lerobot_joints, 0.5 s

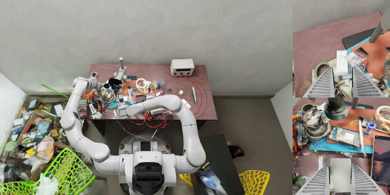R joints 29 4 -116 -95 159 3 -61, 483 187 91, 45 12 -89, 27 -96 0, 57. L joints 1 57 65 -67 -56 56 -25, 713 387 115, 51 -19 -84, -36 -93 0, 49. Camera -105 27 1388, 48 -2 -88, 0 -100 2
{"right_j1.pos": 29.3, "right_j2.pos": 3.6, "right_j3.pos": -116.2, "right_j4.pos": -94.7, "right_j5.pos": 158.6, "right_j6.pos": 3.1, "right_j7.pos": -61.1, "right_grip.pos": 48, "left_j1.pos": 1.4, "left_j2.pos": 57.0, "left_j3.pos": 65.0, "left_j4.pos": -67.2, "left_j5.pos": -55.7, "left_j6.pos": 56.0, "left_j7.pos": -25.1, "left_grip.pos": 41}

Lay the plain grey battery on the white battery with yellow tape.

{"right_j1.pos": 48.5, "right_j2.pos": -23.8, "right_j3.pos": -124.3, "right_j4.pos": -124.7, "right_j5.pos": 153.6, "right_j6.pos": -5.1, "right_j7.pos": -49.7, "right_grip.pos": 38, "left_j1.pos": 1.4, "left_j2.pos": 57.0, "left_j3.pos": 65.0, "left_j4.pos": -67.2, "left_j5.pos": -55.7, "left_j6.pos": 56.0, "left_j7.pos": -25.1, "left_grip.pos": 41}
